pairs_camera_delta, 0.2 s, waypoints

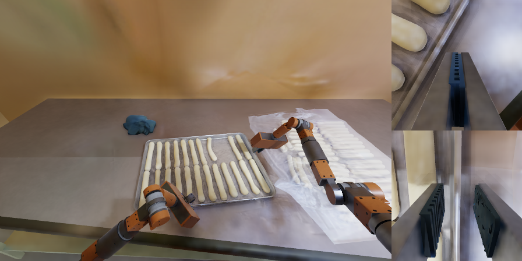R 357 116 934, -23 52 82, 97 9 22, 23. L -24 325 659, 33 54 77, 61 50 -61, 0. Base. Camera 730, 0 -78 -63

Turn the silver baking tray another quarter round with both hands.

R: position x=+3 y=+2 z=+3 rotation rx=-0.3 ry=-0.1 rz=+0.0 grip=-1 | L: position x=+3 y=+13 z=+9 rotation rx=-0.6 ry=-0.2 rz=-0.1 | base forward=+0 left=+0 turn_left=+0.0
